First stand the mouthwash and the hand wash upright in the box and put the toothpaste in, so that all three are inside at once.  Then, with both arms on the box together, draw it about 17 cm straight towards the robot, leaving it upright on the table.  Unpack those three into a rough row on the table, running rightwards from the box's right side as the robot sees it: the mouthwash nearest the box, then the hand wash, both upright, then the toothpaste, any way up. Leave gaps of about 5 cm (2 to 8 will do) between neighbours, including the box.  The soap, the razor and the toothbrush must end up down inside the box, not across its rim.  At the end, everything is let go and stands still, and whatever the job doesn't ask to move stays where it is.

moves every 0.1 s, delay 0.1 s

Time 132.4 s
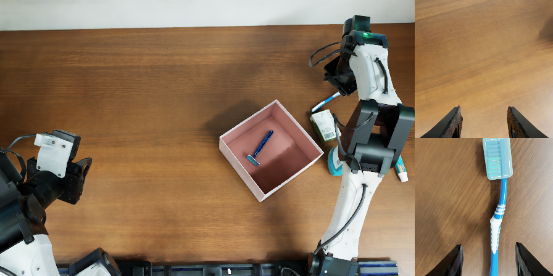C568 R596718377518597516557504418040 L435667307522567571595501469035

R501521493497500501500
R500521492496500501500
R501520493496500501500
R501520493497500501500
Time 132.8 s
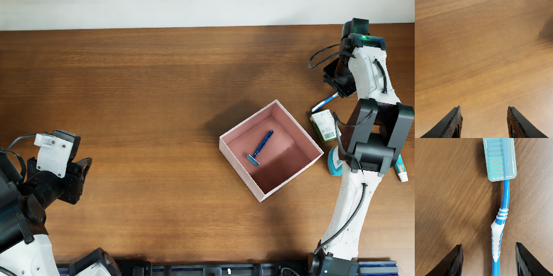C568 R596721377517597516557504418040 L435667307522567571595501469035

R501520494
R501516493
R501514492497500501500
R501512492
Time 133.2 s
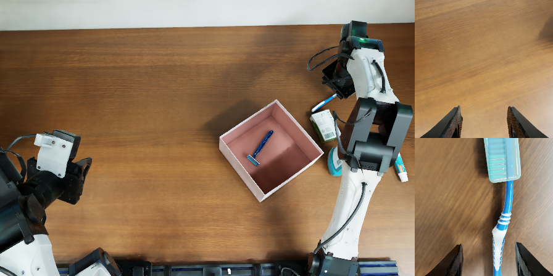C568 R596724377517597516557504418040 L435667307522567571595501469035

R501512493
R501511493
R501511493
R501509494
R500506496
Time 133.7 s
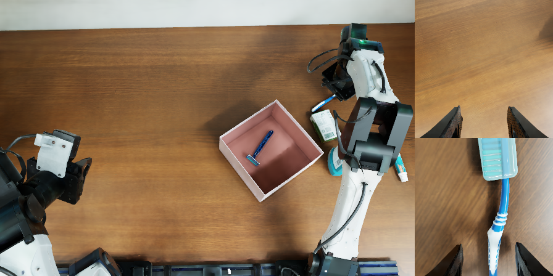C568 R597726376517598514557503418040 L435667307522567571595501469035

R499502499
hold
hold
R500499500500500500461
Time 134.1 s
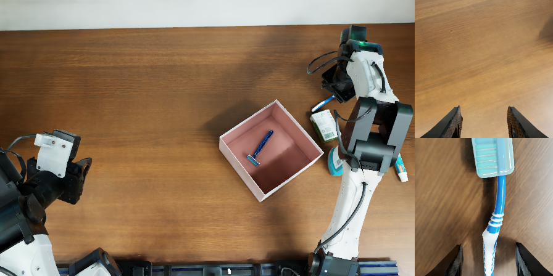C568 R597727375516598514557502418040 L435667307522567571595501469035

R500500500500500500461
R499500500500500500485
R498500501500500500493
R499495500500500500493
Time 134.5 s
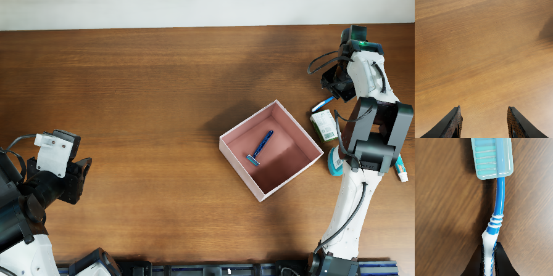C568 R597727375516598513557502418008 L435667307522567571595501469035

R499490500500500500493
R499481501
R499472502
R500463506503500499493
R501456509505500499493
R501462509505500499493
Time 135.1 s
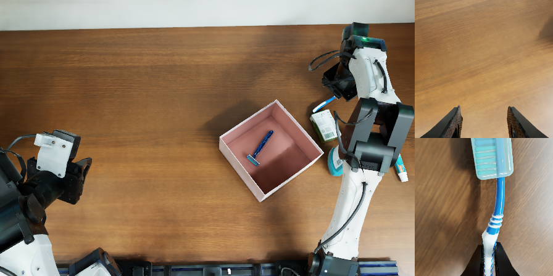C568 R596723373515598509557499418008 L435667307522567571595501469035

R501470510506500499493
R501478508505500499493
R501480506505500499493
R501480506505500499493
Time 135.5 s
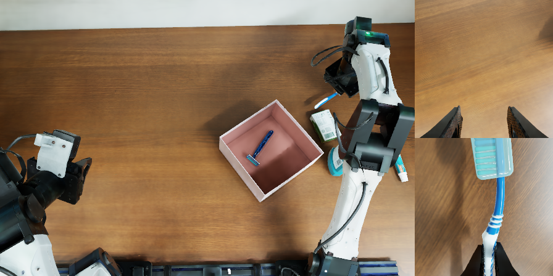C568 R596719374515598510557500418008 L435667307522567571595501469035

R500480505504500499493
R500480505504500499493
R501482506505500499493
R501485504504500499493
R501488502
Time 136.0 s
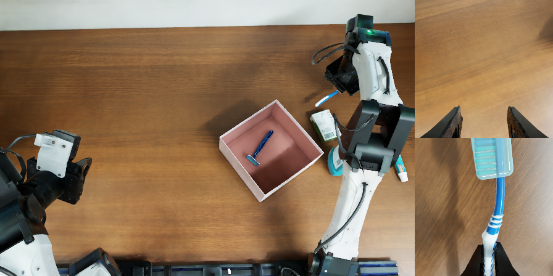C568 R597717375516598512557501418008 L435667307522567571595501469035

R501493501
R501498500
hold
hold
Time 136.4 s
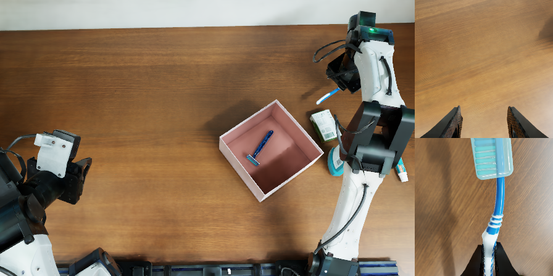C568 R597715375516598514557502418008 L435667307522567571595501469035

hold
R498490498
R495481497
R484468489499496500493
R473460484500493500493
R465462482501490500493
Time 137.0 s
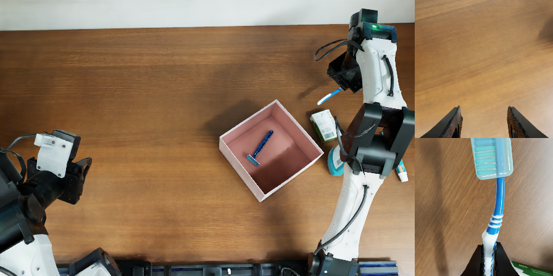C568 R595709372516598512558501418008 L435667307522567571595501469035

R462472478500488500493
R464486473496488500493
R476501479494492500493
R476504479495491500493
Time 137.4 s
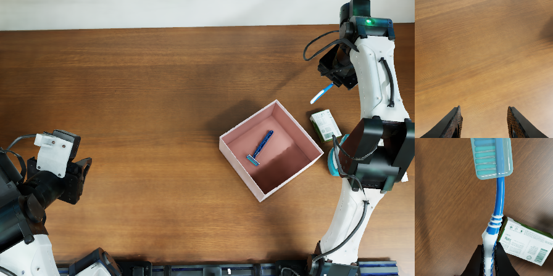C568 R584695367515597518567504426008 L435667307522567571595501469035

R473503476496489500493
R466498473497486500493
R463495472499484500493
R464498470498484500493
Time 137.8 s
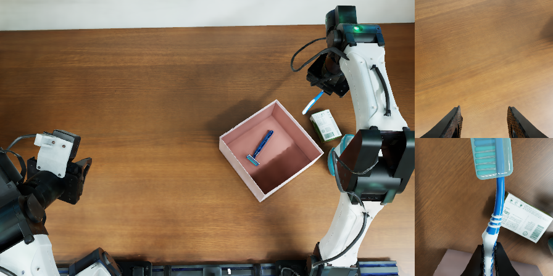C568 R575692360513597518575502434008 L435667307522567571595501469035

R466502467497484501493
R477507477496489501493
R478509476496489501493
R476511471496487500493
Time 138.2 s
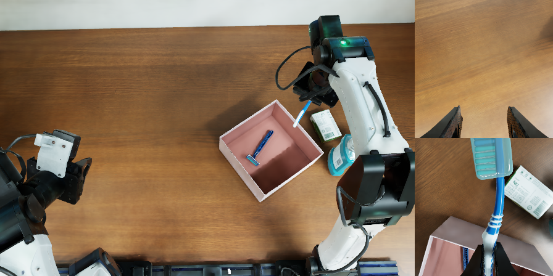C568 R565688352511597521584503445008 L435667307522567571595501469035

R470511464496485500493
R476508474497488500493
R478510474497489501493
R478514470496488500493
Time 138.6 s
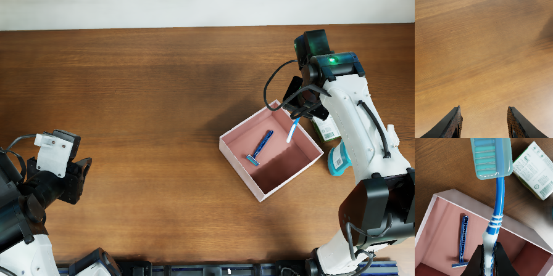C568 R558687343508597522590502456008 L435667307522567571595501469035

R473516462495486500493
R470515463496486500493
R471516463497486500493
R477517470496489500493
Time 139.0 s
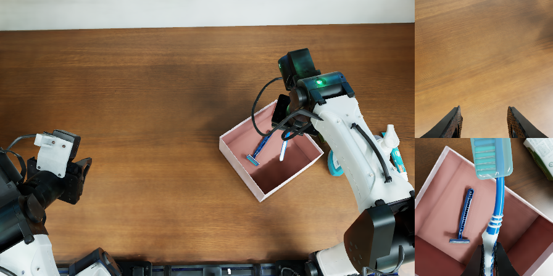C568 R549688332505597523595502470008 L435667307522567571595501469035

R480520477496492499493
R481524483496493499493
R484536488495493499493
R490545494495493499493
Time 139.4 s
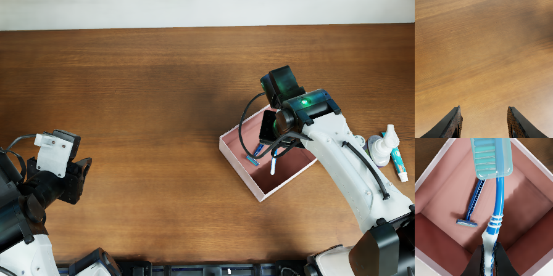C568 R542691327502597524598503480008 L435667307522567571595501469035

R495549495494495499493
R497552493493495498493
R499554491492497497493
R501554490491498497493
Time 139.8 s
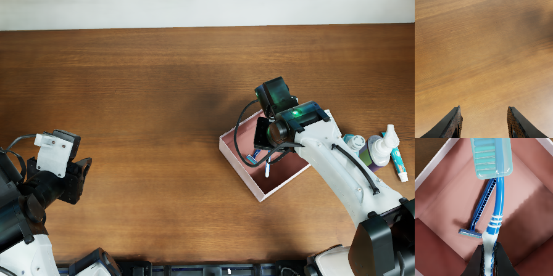C568 R540700328500596527599505484008 L435667307522567571595501469035

R501543489491498497493
R502539489492499497493
R501537490493499498493
R502537489492499498493
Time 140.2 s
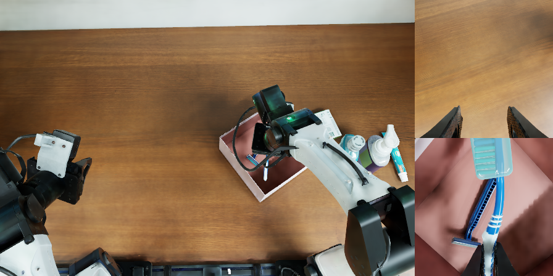C568 R540708328500596527599504485008 L435667307522567571595501469035

R503536489492499497493
R504533491493500498493
R504532492493500498493
R504530490492500498493
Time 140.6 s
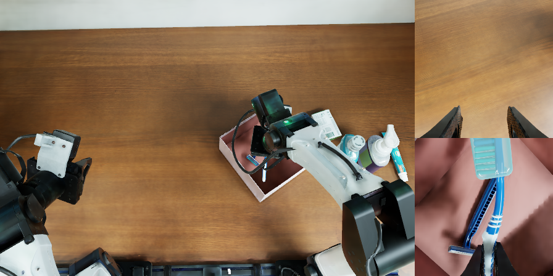C568 R540712329500596527599504485008 L435667307522567571595501469035

R504530490492500498493
R504530491493500498493
R505531492493500498493
R505529490492500498493
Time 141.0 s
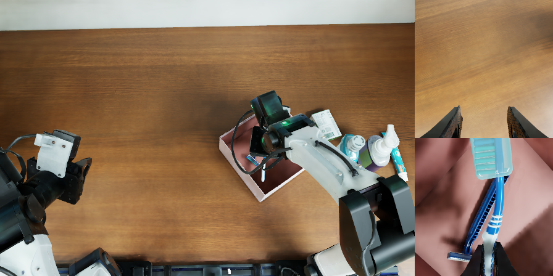C568 R539714330500596527599504485008 L435667307522567571595501469035

R506526489492500498493
R505524489493500498493
R505523489493500498493
R505523489493500498493
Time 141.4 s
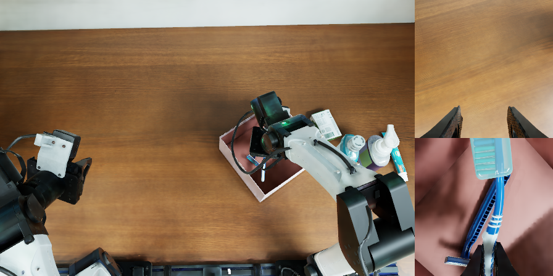C568 R540715330500596527599504485008 L435667307522567571595501469035

R505522489493500498493
R504518490494500498493
R502510495496500499493
R500504498
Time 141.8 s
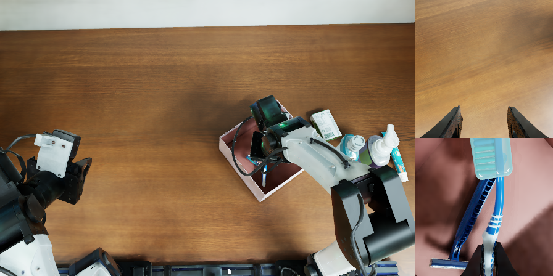C568 R541720327502598522599502485008 L435667307522567571595501469035

hold
hold
hold
R500502500500500500523
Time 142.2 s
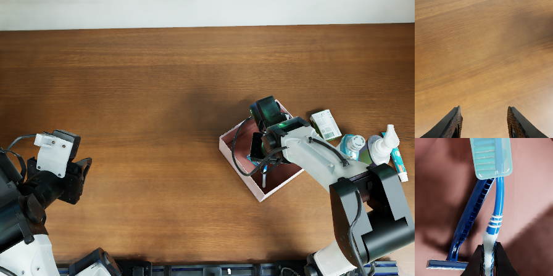C568 R541721327502598521599502485008 L435667307522567571595501469035

R500503500500500500523
R500503500500500500516
R501503499
R503493499
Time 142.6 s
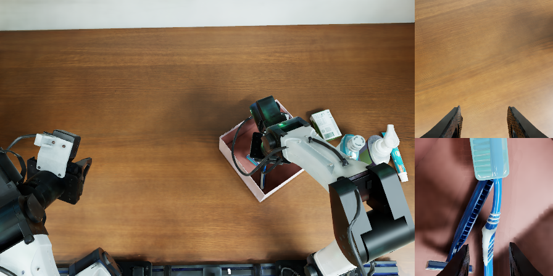C568 R541721327501598521599502485030 L435667307522567571595501469035

R505484499499498500500
R510466502498495501500
R512448512500492502500
R517436527504489504500
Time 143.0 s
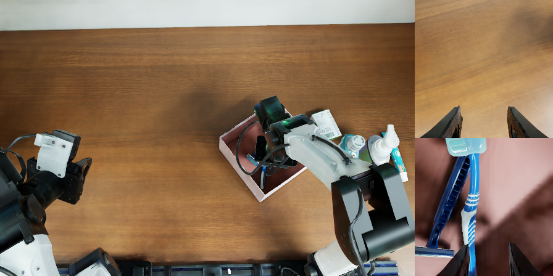C568 R545720323504599511599498486030 L435667307522567571595501469035

R523434533505486504500
R527447531503484503540
R527458530502483503540
R523471525501483502534
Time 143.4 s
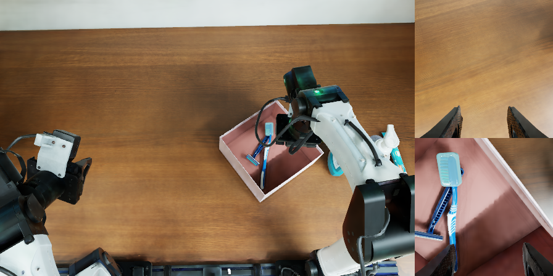C568 R555703331500599511600500495060 L435667307522567571595501469035

R524481525498483501516
R526484525498483501507
R519487523500487501500
R519493521500488501500
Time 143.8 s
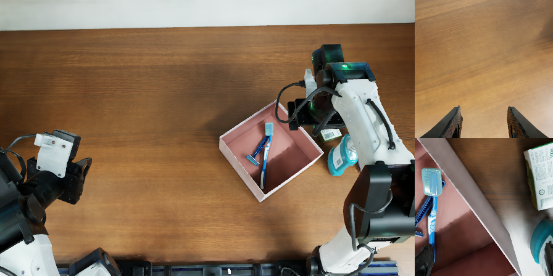C568 R565698338498600507600501507084 L435667307522567571595501469035

R520498521499487501500
R525502523499488500500
R526504521499488500500
R523503518499489500500
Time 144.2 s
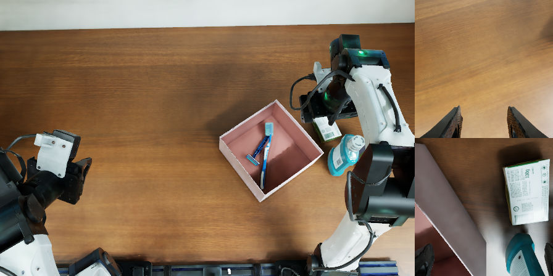C568 R573700343497600503599502517085 L435667307522567571595501469035

R522502517500490500500
R518504514500491500500
R515505511500492500500
R509502508501494500500
